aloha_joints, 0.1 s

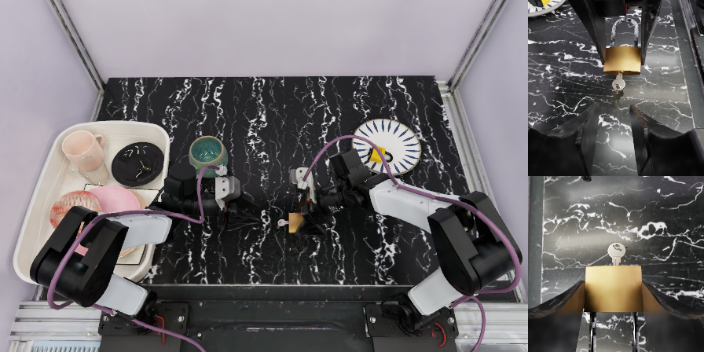R joints 28 90 44 -13 -50 -40, 223 -54 79, -7 84 -55, 99 -3 -16, 57. L joints -24 84 24 38 60 18, 228 52 119, 7 -98 -19, -100 -7 2, 35. Camera -176 11 962, 51 2 -86, 1 -100 -2
[-0.424, 1.474, 0.427, 0.655, 1.051, 0.313, 0.40, 0.489, 1.566, 0.770, -0.230, -0.877, -0.697, 0.65]

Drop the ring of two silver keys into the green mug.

[-0.424, 1.474, 0.427, 0.655, 1.051, 0.313, 0.39, 0.495, 1.539, 0.798, -0.172, -0.959, -0.713, 0.19]
